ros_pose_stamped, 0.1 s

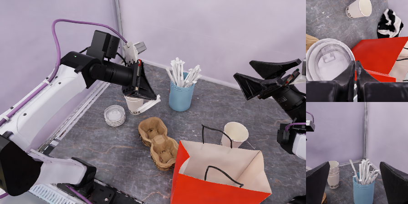R 403 -66 375, 35 83 44, 92 -38 -1, 85. L 271 174 291, 53 -69 -49, -23 -68 70, 3. Camera -119 -2 733, 61 27 -74, 41 -91 0
right_pose: {position: {x: 0.4032, y: -0.0657, z: 0.3751}, orientation: {x: -0.444, y: -0.290, z: -0.703, w: 0.474}}
right_gripper: {position: 0.0847}
left_pose: {position: {x: 0.2709, y: 0.1738, z: 0.2906}, orientation: {x: 0.864, y: 0.010, z: 0.302, w: 0.403}}
left_gripper: {position: 0.0026}

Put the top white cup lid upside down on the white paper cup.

right_pose: {position: {x: 0.4031, y: -0.0657, z: 0.3752}, orientation: {x: -0.443, y: -0.291, z: -0.703, w: 0.474}}
right_gripper: {position: 0.0858}
left_pose: {position: {x: 0.3088, y: 0.1326, z: 0.3349}, orientation: {x: 0.816, y: 0.068, z: 0.266, w: 0.510}}
left_gripper: {position: 0.0000}
